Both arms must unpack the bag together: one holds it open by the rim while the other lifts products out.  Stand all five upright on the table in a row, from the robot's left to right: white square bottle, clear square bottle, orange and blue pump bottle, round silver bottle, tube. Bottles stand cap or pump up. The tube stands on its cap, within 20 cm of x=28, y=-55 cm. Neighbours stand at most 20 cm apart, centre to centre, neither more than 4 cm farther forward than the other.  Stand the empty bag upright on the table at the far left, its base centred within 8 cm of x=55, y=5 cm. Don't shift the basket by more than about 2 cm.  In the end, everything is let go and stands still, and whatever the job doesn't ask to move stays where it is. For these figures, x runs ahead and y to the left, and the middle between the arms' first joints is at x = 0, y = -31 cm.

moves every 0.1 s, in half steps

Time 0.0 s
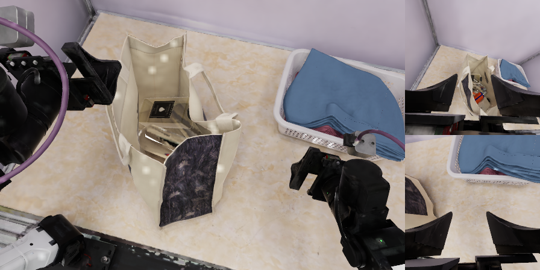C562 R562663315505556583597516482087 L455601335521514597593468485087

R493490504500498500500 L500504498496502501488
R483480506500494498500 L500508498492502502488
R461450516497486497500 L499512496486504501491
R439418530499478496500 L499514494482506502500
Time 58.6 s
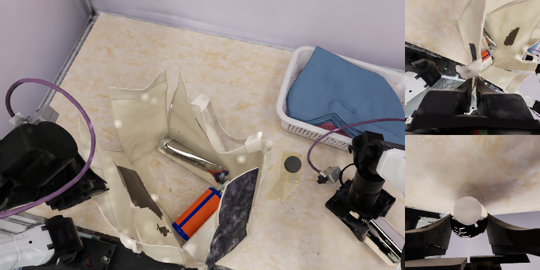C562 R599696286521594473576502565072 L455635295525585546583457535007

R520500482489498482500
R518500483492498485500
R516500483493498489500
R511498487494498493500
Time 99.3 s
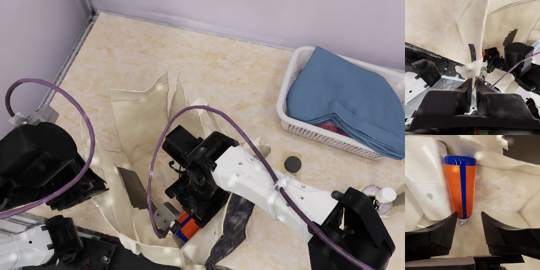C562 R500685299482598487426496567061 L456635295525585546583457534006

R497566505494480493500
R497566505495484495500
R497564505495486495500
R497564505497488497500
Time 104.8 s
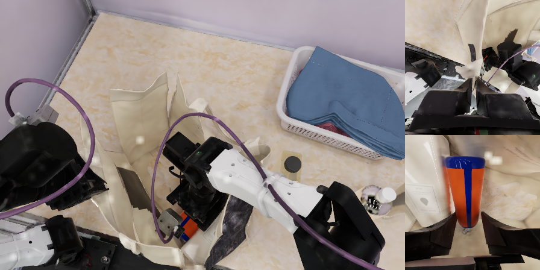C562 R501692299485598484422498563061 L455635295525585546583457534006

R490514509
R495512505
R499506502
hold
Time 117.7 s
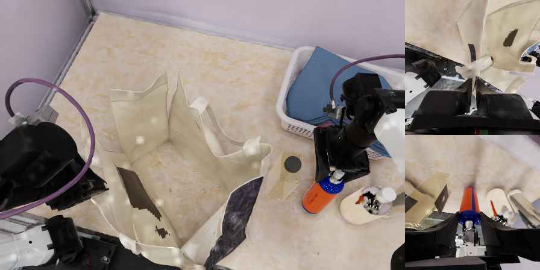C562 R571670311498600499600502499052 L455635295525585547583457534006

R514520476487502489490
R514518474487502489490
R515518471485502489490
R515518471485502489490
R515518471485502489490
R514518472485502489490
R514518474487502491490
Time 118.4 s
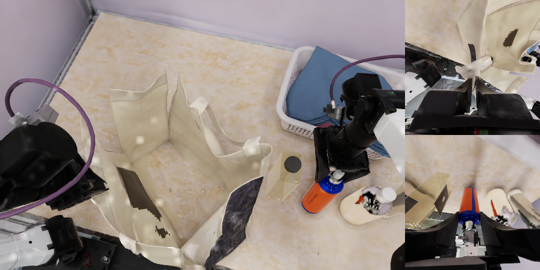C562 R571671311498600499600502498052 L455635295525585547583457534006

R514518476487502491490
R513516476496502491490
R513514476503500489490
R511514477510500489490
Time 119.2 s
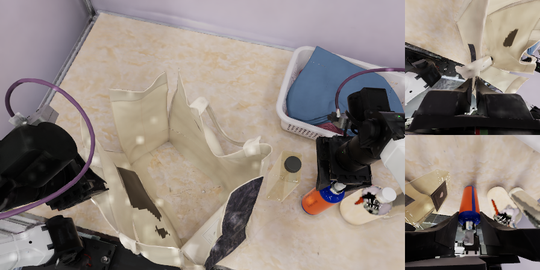C562 R571670307499599510600501497052 L455635295525585547583457534006

R510510506510500491490
R511510510504500491490
R511510512504500491490
R511510512504500491490
R511510512504500491490
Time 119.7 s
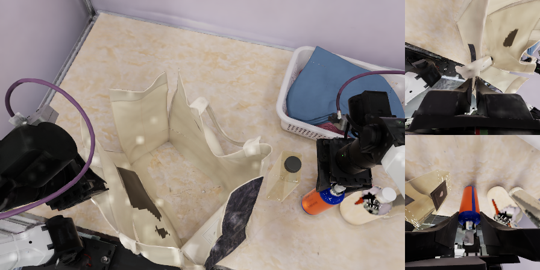C562 R571670306500599512600501497052 L455635295525585547583457534006

R511510512504500491490
R511510512504500493490
R511510512502500493490
R505506505501500496515
R500502500500500500515
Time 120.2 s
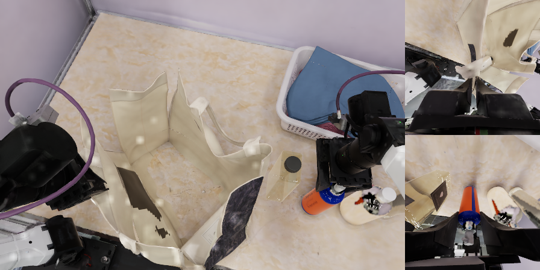C562 R571670307500599512600500497059 L455635295525585547583457534006

R500490500500500500513
R497478497
R497444497500498500500
R498412499500496498500
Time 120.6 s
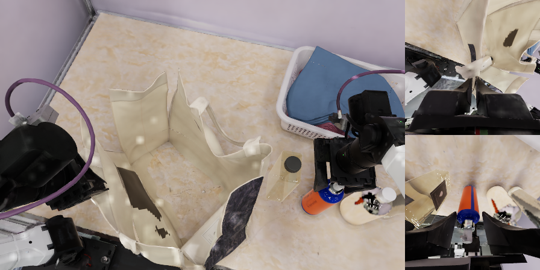C562 R571668307500599512600500497066 L455635295525585547583457534006

R494372501508490498500
R488354495512484497500
R471334483526468496500
R457316478541454492500
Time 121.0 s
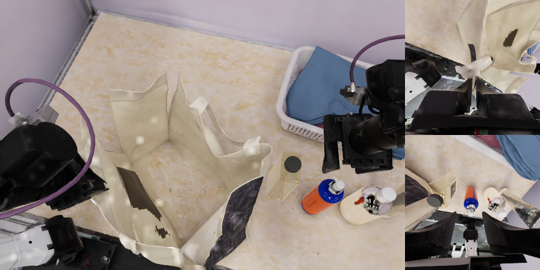C562 R568647311500597524600499504066 L455635295525585547583457534006

R436312475558436492500
R422316476565424490500
R396366481557408488500
R376414490547398482500
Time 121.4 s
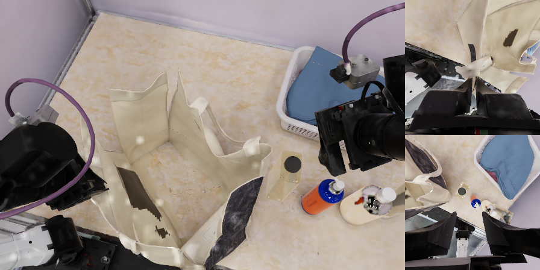C562 R553621307488585552592489539066 L455635295525585547583457534006

R354456502542392477500
R343466515546392478500
R330466522555394482500
R321466527560394485500
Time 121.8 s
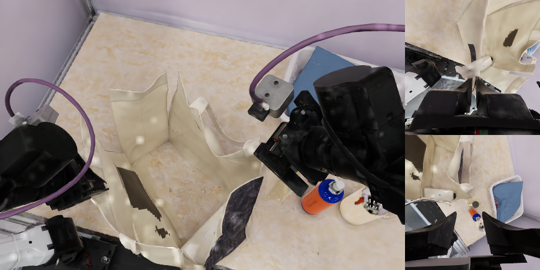C562 R528618303465577553556472578066 L455635295525585547583457534006

R312472531564396484500
R305478535568398483500
R318508538567400473500
R337532539570402466500
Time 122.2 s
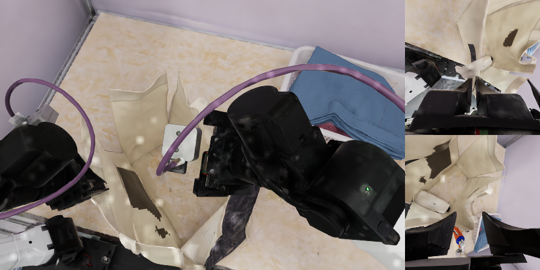C562 R502621304447570548508448585066 L455635295525585547583457534006

R356558541568402458500
R365572538569402454500
R394604529545412451500
R424636517524422449500
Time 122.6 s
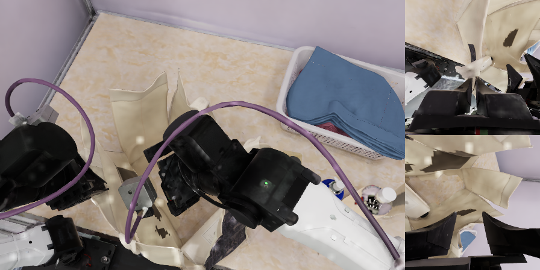C562 R486639307446575539459436565066 L455635295525585547583457534006

R469656500490436445500
R501668481465446443500
R538656453436456442500
R564634436418466444500
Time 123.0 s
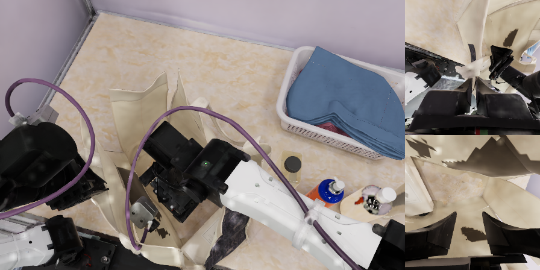C562 R487666306467593514428466561066 L455635295525585547583457534006

R584586417411484457500
R596556397408496463500
R592526390419506473500
R579506397429512481500
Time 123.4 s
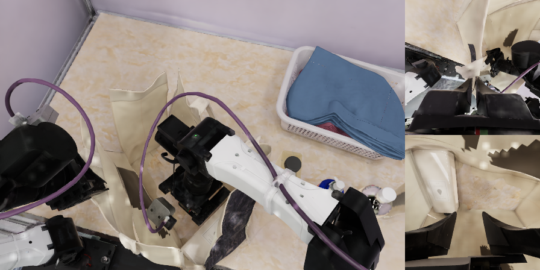C562 R500677297485597479426503567066 L455635295525585547583457534006

R556496418446510489500
R543498431454510491500
R528496446466506494500
R516496457474504496500
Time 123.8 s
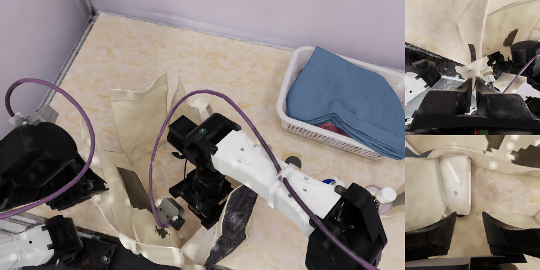C562 R505677292487593467429515569066 L455635295525585547583457534006

R512496464479502497500
R510496467481502499500
R509496469481502499500
R509496471481502499500
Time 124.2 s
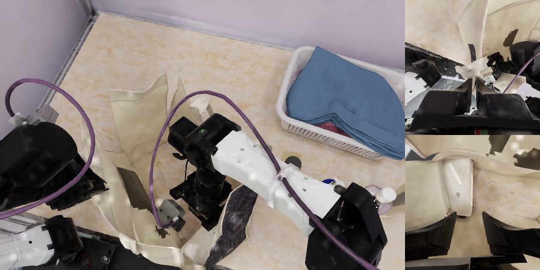C562 R505676290487592464429517569066 L455635295525585547583457534006

R508496475485502498500
R506498484489500499500
R504498491494500500500
hold
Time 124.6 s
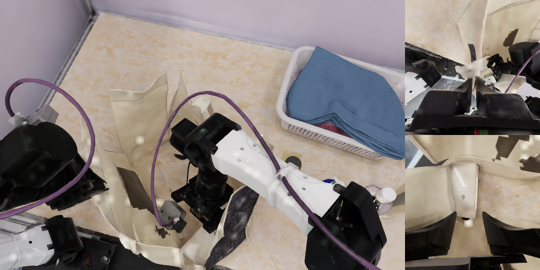C562 R506676287487590458430522568066 L455635295525585547583457534006

hold
hold
hold
hold
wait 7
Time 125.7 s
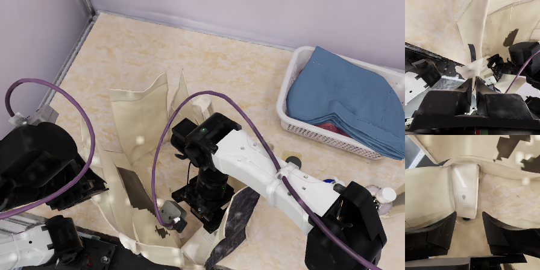C562 R506676287487590458430522568066 L455635295525585547583457534006

R505508497497500497520
R512514491494500493520
R524526480486500487514
R537536468479500481500
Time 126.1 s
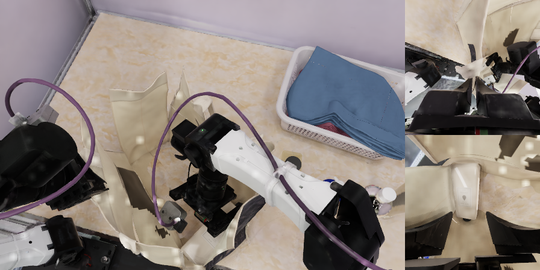C562 R507678287489589456431525568086 L455635295525585547583457534006

R539542465479500481500
R535540466482500484500
R524536473488500493500
R521532476492500494500
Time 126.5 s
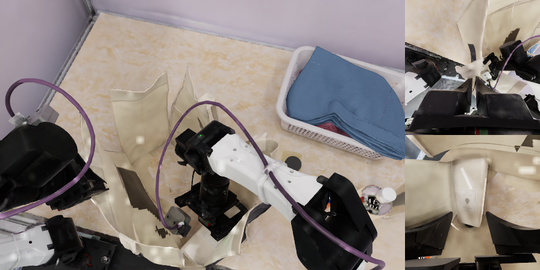C562 R510684284493587451432532566086 L455635295525585546584457534006

R517534479493502496500
R515534484495502497500
R506530492500500502500
R500528498504496507500
